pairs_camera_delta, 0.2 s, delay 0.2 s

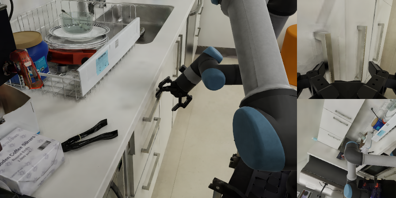R 71 15 1273, -63 65 43, 76 63 17, 85. Camera 556, 0 -84 -54

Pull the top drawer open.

position x=+29 y=+6 z=-5 rotation rx=-0.2 ry=+0.1 rz=-0.1 grip=+1
